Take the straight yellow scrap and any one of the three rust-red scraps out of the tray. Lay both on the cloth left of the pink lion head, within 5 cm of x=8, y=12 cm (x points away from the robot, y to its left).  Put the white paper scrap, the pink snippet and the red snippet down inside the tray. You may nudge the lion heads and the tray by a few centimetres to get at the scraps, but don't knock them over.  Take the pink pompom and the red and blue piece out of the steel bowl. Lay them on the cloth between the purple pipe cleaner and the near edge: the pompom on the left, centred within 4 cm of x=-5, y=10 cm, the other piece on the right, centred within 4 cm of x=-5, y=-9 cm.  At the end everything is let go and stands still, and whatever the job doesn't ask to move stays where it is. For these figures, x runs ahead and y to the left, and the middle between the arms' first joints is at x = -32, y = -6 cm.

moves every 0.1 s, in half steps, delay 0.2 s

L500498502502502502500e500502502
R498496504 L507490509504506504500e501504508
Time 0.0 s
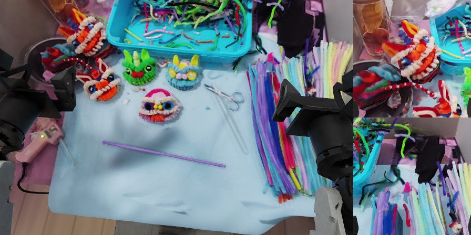C571 R558588295509536593600501490089e536576137 L434587304508536593600502490090e425575146

R500496504 L512482521507510509500e502508518
R500496502 L517472531511516513500e507514530
L522462540516522517500e509518539
L522462544516524523500e512518545
L528464544514528527500e513520553
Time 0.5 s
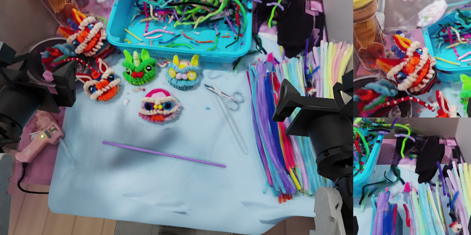C571 R558588295509536593600501490089e536576137 L436582309516530594597513479090e427577150

L528468544513530531500e515520559
L526474544509532535500e516520565
L524484542503532540500e518520571
L517492539500532542500e518518573
L507502536496530545500e519516575
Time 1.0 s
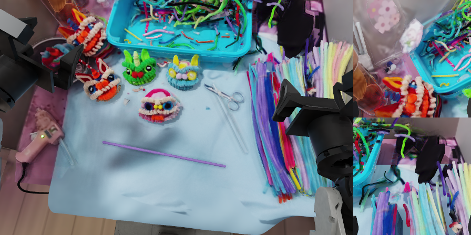C571 R558588295509536593600501490089e536576137 L442577318534531589578543455090e430582164

L495514531490528545500e519514575
L482522526482524546500e519510577
L470524521478520546500e519508575
L459522516476516544500e518504573
L451520508473510540500e518502569
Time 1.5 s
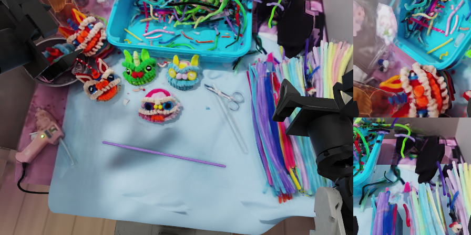C571 R558588295509536593600501490089e536576137 L439584323535559573540561431090e435585181

L446516503471506539500e516500563
L446510497473504534500e515498559
L447504495474502528500e513498553
L453502492476498524500e512496545
L463498493480498520500e507496538
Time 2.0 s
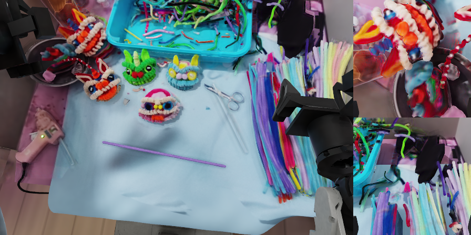C571 R558588295509536593600501490089e536576137 L423590321514585551516548414090e439585195

L475496494485498513500e506498528
L486496499493500507500e503498516
L496496502e501500506
hold
hold
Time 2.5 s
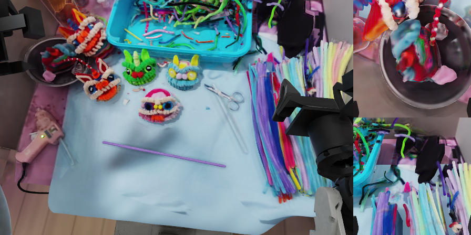C571 R558588295509536593600501490089e536576137 L416589319503591540513540409090e441584202

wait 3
L501532512496500500500
L502562524492500501500
L503582532490500501500e453502508
L503584536490500501500e445502513
L490570529494500503500
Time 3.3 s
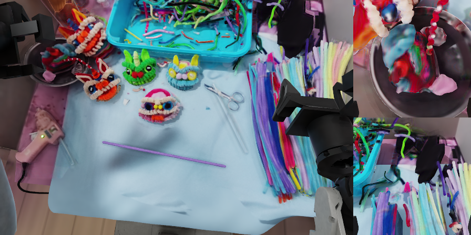C571 R558588295509536593600501490089e536576137 L418600322504593536513535407090e439584203

L486558521
L498538518
L503530516e474500502
L503514510e474500498
L494504503
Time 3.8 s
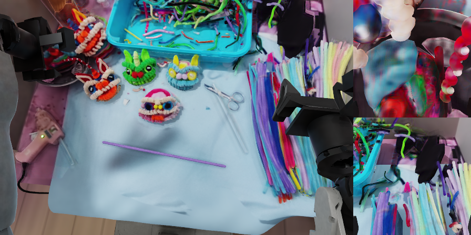C571 R558588295509536593600501490089e536576137 L418614328504594533513532406090e433584205

L486498501
L496498502
hold
hold
hold
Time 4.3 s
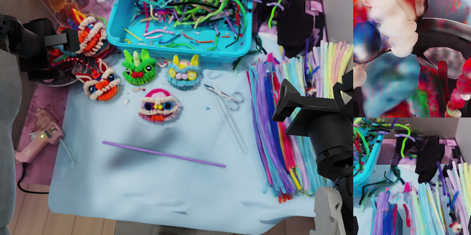C571 R558588295509536593600501490089e536576137 L418615328504594533513532406090e431584205

L498498500500500502463
L498498500500500502463
L500500500500500500478
L502502498500500500490
L500500500500500500490
L500500500500500500490
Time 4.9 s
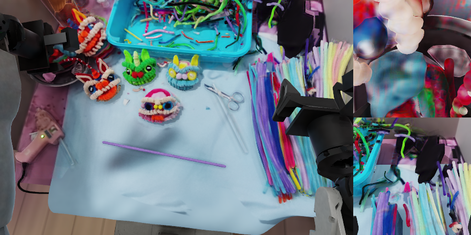C571 R558588295509536593600501490089e536576137 L418614329503594534513533407063e430584205

L500500500
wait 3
L484470497
L465440495
L469400485514500499490
L480378478526500500490
L533414443522518494490e482506427
L573464415513534491490e477506402
L589502398507540491490
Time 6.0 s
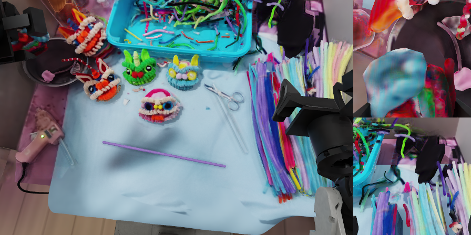C571 R558588295509536593600501490089e536576137 L414591324506589546511545411063e427585198

L583510398507538493490
L588510404509538491490
L592514406507540491490e481486395
L594518405499536492490e478484414
L590522406492532495490
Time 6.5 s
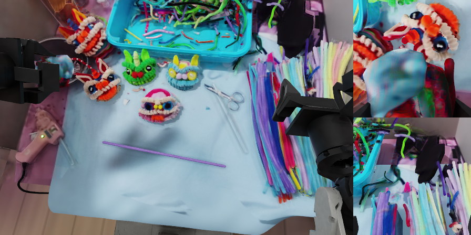C571 R558588295509536593600501490089e536576137 L439592300530584546483552416063e425584174

L587522410492530495490
L589522414491530493490
L591524412491532491490
L589528412489532493490e478484458
L589526412489532493490e475486466
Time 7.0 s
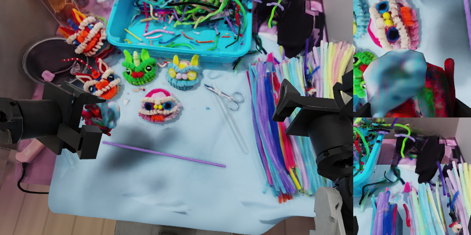C571 R558588295509536593600501490089e536576137 L463598278547583529463548420063e423580159

L587526414492532495490
L580536427492530495490
L577546435491528493490
L560554455492524495490
L547552468494520495490e485504513
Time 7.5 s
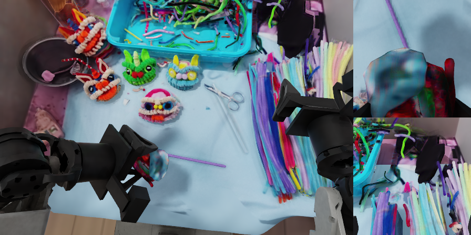C571 R558588295509536593600501490089e536576137 L486606257557582507445545430063e420578152

L533542483496514496490e483504518
L518532494498510500490
L508516501
L504504504
hold
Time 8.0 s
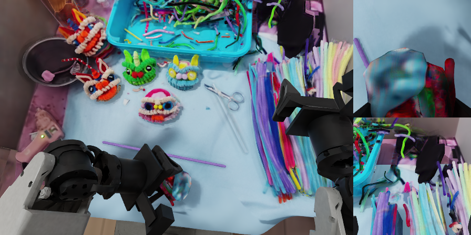C571 R558588295509536593600501490089e536576137 L493616252559581497438542434063e419578153

L502498502
hold
L502498502502500498519
L502498502502500498519
L500500500500500500513
hold
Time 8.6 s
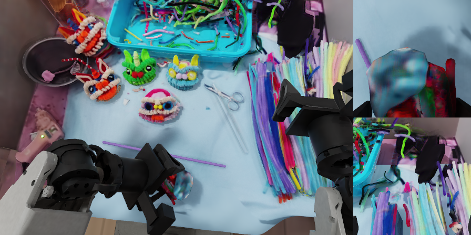C571 R558588295509536593600501490089e536576137 L494615252560580498439544434079e419578154

hold
hold
hold
L483472508499488506500
L465444517499476510500
L452440552501462512500
